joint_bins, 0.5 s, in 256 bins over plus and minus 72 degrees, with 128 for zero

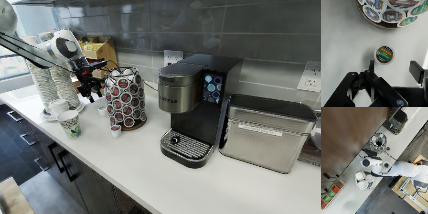R joints 40 16 -15 -109 -17 122 -77, 575 206 107, 10 -29 -95, -94 -35 1, 66. Camera 171 -542 462, 70 54 -47, 60 -80 -3

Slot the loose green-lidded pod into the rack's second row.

125 135 128 128 128 136 127 191
